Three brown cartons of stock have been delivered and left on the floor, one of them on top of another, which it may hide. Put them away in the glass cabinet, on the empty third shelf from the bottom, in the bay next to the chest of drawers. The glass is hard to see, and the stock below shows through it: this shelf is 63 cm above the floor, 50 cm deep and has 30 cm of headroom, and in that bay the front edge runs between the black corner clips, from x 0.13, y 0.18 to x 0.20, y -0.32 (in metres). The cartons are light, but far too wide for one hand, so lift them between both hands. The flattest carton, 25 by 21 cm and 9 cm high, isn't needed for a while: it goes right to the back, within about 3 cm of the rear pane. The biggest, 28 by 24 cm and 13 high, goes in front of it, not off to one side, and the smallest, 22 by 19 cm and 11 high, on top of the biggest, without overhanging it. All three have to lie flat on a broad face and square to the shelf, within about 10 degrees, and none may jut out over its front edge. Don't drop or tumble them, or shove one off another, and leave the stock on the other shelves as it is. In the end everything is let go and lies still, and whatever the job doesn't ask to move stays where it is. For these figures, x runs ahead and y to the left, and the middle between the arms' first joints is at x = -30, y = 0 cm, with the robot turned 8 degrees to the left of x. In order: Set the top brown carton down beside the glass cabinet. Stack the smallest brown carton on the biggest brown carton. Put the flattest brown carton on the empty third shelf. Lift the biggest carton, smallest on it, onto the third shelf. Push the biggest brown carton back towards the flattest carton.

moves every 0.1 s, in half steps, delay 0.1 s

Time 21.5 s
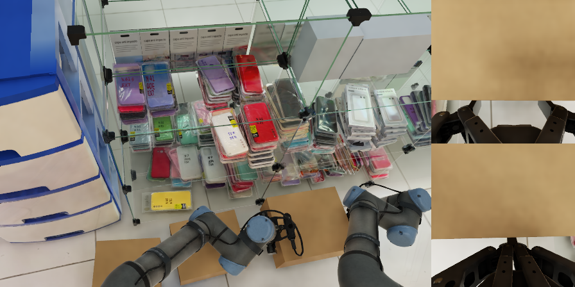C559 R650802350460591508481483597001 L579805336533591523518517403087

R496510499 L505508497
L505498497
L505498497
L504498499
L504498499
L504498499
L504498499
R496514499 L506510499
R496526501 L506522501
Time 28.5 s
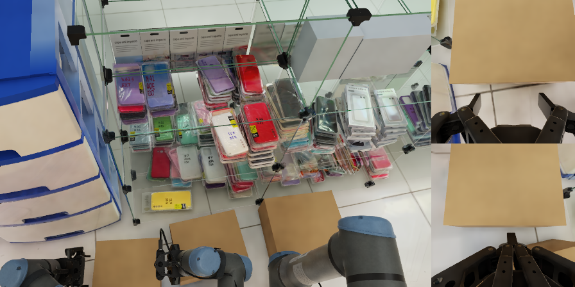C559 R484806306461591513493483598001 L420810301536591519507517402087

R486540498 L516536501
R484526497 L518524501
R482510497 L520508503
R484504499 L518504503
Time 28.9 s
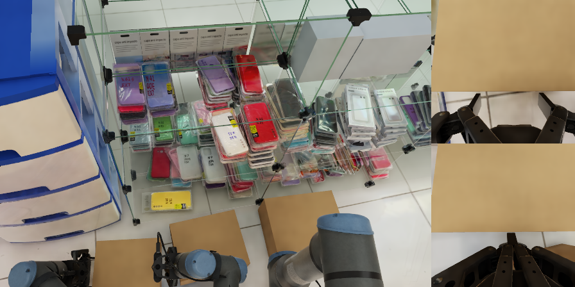C559 R482813306462591513492483598001 L423816301536591519507517402087

R490500498 L510500502
R494500499 L506500499
R496498497
hold
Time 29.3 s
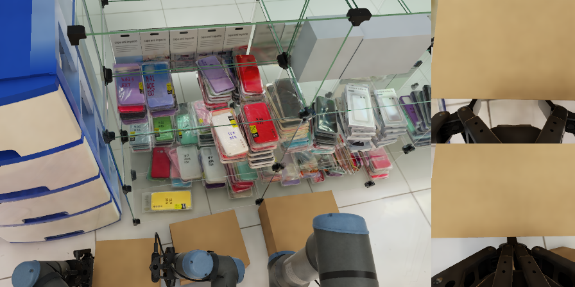C559 R481814306462591513493483598001 L424816301536591519507518402087

R496498497
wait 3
R496494499 L504496501
R494488499 L506490499
R494466499 L506468499
R494446499 L504450501
R494416499 L504424501
R494402499 L504410499
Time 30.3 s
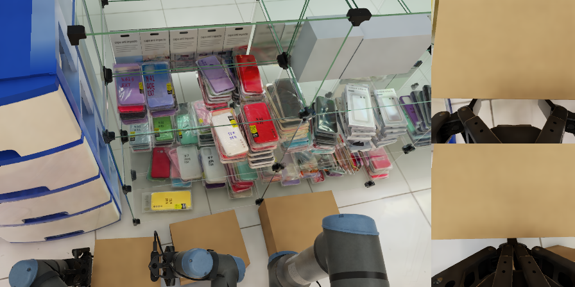C559 R481808306463592513492483598001 L424810301536591519507517402087

R497384504500496502500 L509390497500496500500
R501380506500494502500 L513384496
R524384514500492502500 L536388502500494498500
R544392517500494502500 L556398507500494498500
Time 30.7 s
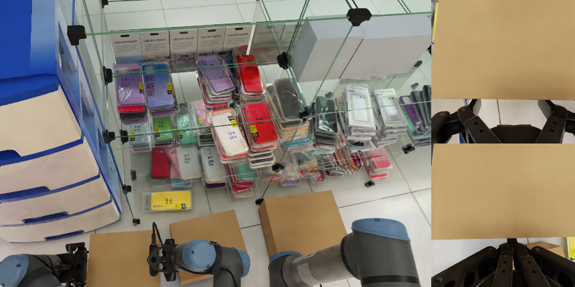C559 R482789307462592512490483598001 L425791301535592520509517402087

R575420527500494502500 L587426514500492498500
R588442529500494502500 L600448519500494498500
R606472534500494502500 L618476523500496498500
R608486532500494502500 L619488526
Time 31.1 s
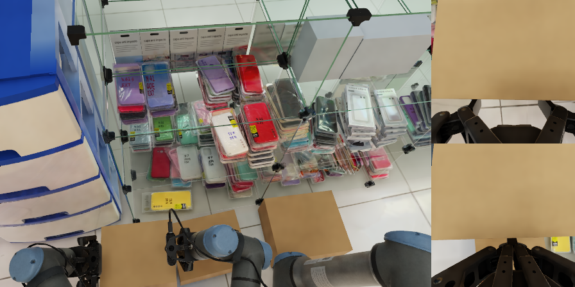C559 R496775312462592511487483598001 L440778304534592521514518402087

R612496533 L623498528498498498500
R611496528 L623500528
R611498528 L623500528
R611498528 L623498528
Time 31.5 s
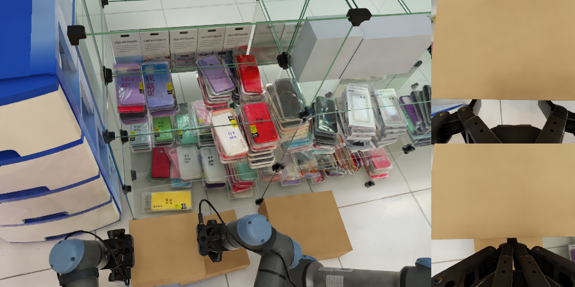C559 R517774318462592510485483597001 L461778309534592521515517403087

R611498528 L623498528
R611496528 L623498528
R611496528 L623498530
R611496528 L623498530
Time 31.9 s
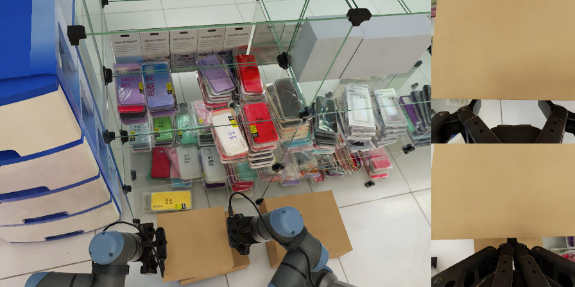C559 R538775323462592510485483597001 L482778314534592521515517403088

R611496528 L623496530
R611496528 L623496528
R611496528 L623496530
R611496530 L623496530
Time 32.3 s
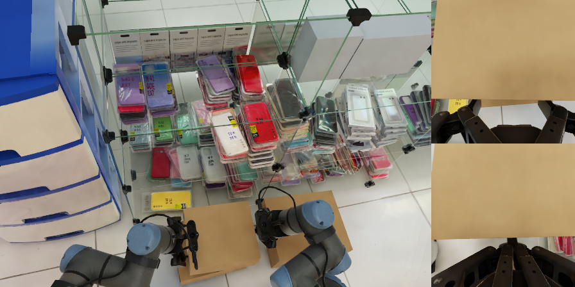C559 R560775329462592510485483597001 L503778320534592521515517403088

R611496530 L623496530
R611498530 L623496528
R611498530 L623496530
R609498530 L621496530
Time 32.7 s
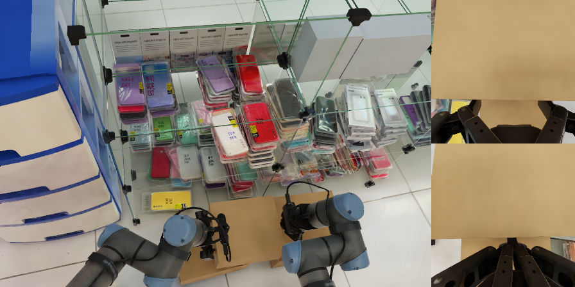C559 R581774334462592510485483597001 L525778326534592521515517403088

R611498530 L623496530
R611498530 L623496528
R611500530 L623498528
R611500530 L623498528
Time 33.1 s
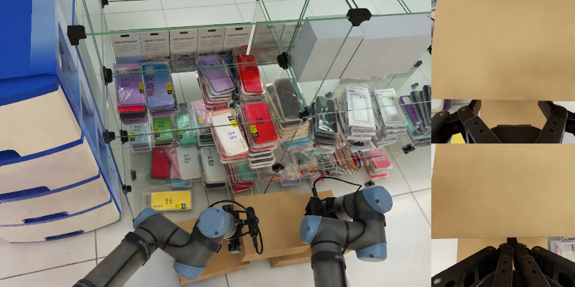C559 R602774340462592510485483597001 L546778331534592521515517403088

R611500530 L623498528
R611498530 L623496528
R601500529 L613496527
R593500525 L606496523
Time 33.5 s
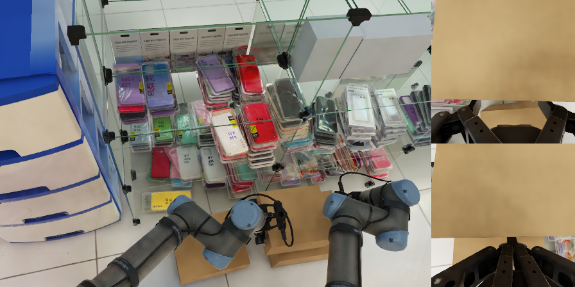C559 R623774345462592510485483597001 L567778337534592521515517403087

R576502521 L588498519
R566502519 L579498515
R546502514 L559498510
R535502510 L548496506
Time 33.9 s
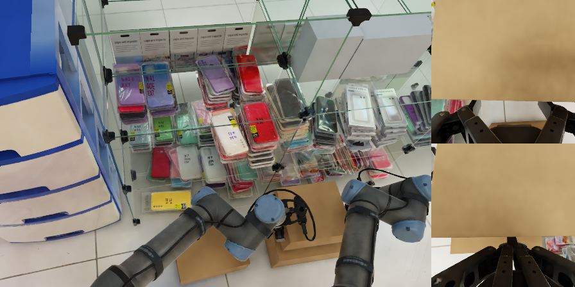C559 R638774349462592510485483597001 L582778341534592521515517403087

R513500504 L526496500
L514496498
R494500499 L507496497
R494502499 L507496497
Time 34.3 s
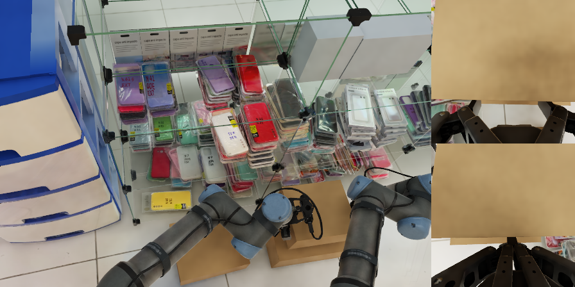C559 R642774350462592510485483597001 L585778342534592521515517403087

R494502499 L507496497
R494502499 L507496497
R494502499 L507496497
R494502499 L507496497
R494510501 L507504497
R494518501 L504512499500498498500
R494528501 L504524499
R494532501 L504530499
R494530501 L504526499
R494524501 L504518499
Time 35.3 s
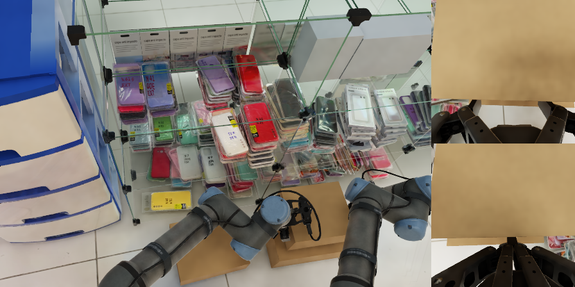C559 R642778351462592510485483597001 L585782342534592521516517403087

R494516501 L504510499
R494512501 L504508499
R494506499 L504504499
R494504499 L504502499
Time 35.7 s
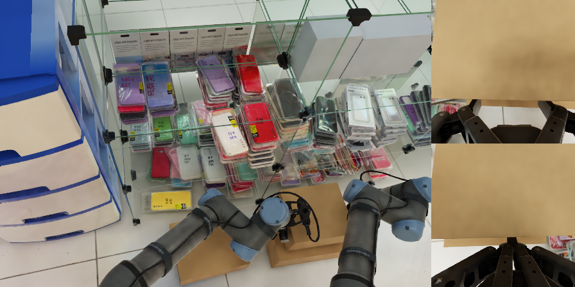C559 R642781351462592510485483597001 L585785342534592522516517403087

R494502499 L504500499
R494502499 L504498499
R494502499 L504498499
R494502499 L504498499
R494502499 L504498499
R494502499 L504498499
R504502501 L494498497
R516500503 L483496495
R524482504 L475478494
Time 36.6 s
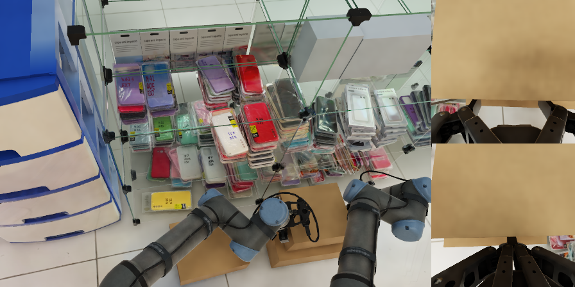C559 R642781351461592510485483597001 L585785341534592521516517403087

R524464504 L474458498
R516432503 L484428499
R510414502 L490410500
R469414491 L457436489504500501500
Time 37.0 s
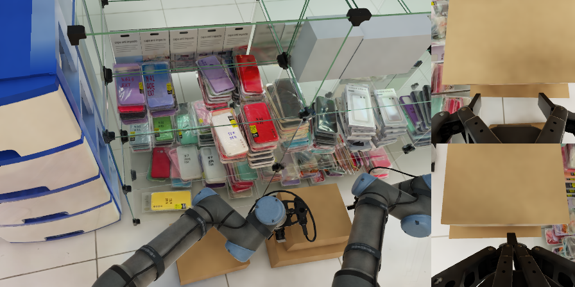C559 R646773351461591510485483597001 L581777341534592521516517403087

R431428478500498498500 L419478474506498503500
R387452469 L383518462508498503500
R374464465502496498500 L377526461510496504500
R364480461 L369528458510496504500
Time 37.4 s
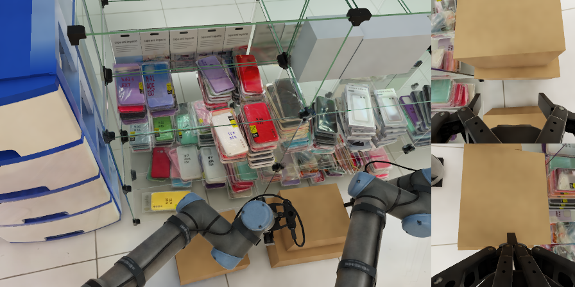C559 R633761348462592510484483597001 L566774336532591525517520403087

R362484463503496496500 L371522458512496504500
R362494463 L371516458510496504500
R362498463503496496500 L371514458512496504500
R364510463 L369510458512496504500
